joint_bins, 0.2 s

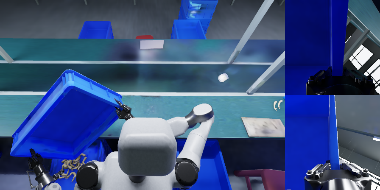R joints -156 -60 98 132 35 -13 69, 396 150 396, 65 67 36, 40 -70 59, 17. L joints 131 -80 -78 -117 84 27 -22, 156 657 230, 76 62 21, -41 70 -59, 16. Camera -95 -22 1165, 57 0 -82, 1 -100 0

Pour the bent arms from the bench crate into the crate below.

132 130 127 129 138 132 127 0 133 130 127 124 130 125 135 0
